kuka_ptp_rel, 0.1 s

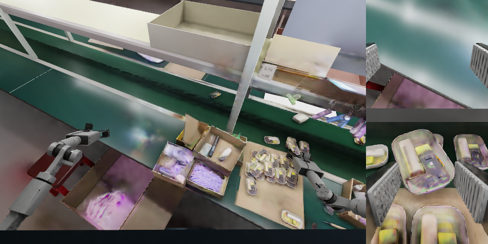R joints -92 66 47 -57 109 -37 -28, 536 -616 48, 82 -26 -51, -32 -95 -2, 50. L joints 75 104 -93 -79 10 44 -18, 606 433 161, 74 0 -67, -3 -100 -3, 81. Torso joints 283. Base. Camera 60 0 889, 64 0 -77, 0 -100 0

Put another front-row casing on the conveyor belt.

R: PTP_REL {A1 0.60, A2 -0.83, A3 2.05, A4 4.32, A5 -0.70, A6 3.67, A7 2.50}
R: GRIP(37.7)
